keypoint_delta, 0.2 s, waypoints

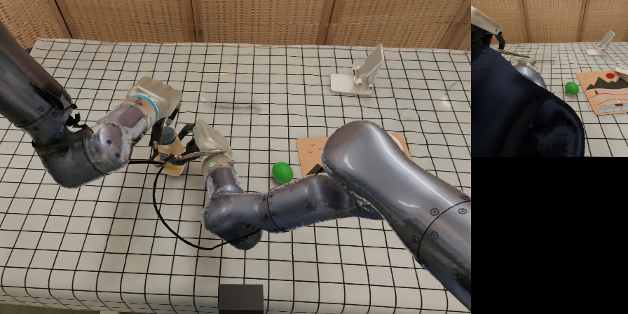R -140 624 439, -92 37 9, 13 7 99, 36, tips -14 97 115, -32 129 141, -36 80 97, -44 81 71, -62 81 66. L -153 562 446, -4 100 -5, 30 6 95, 43, tips 1 93 124, 19 128 147, 22 76 85, 36 79 71, 53 80 66. Camera 699, -1 83 56, 100 1 0

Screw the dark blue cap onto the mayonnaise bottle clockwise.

R500500500504503535495497464t500500501i500500500 L500500500487497458513502541t500500500i500500500
